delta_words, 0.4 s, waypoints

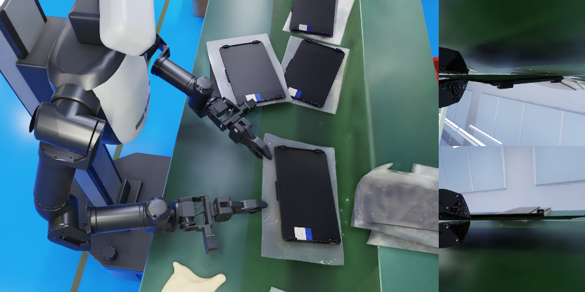R 143 1159 494, 96 20 17, -21 98 1, 3. L 170 1162 674, 70 16 -70, 21 -98 -2, 3. Camera 1242, 0 85 53, 100 0 0

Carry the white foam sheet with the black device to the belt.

R right 13 down 5 near 2 tipaway 0 close 3 L right 12 down 5 near 3 tipaway 0 close 3
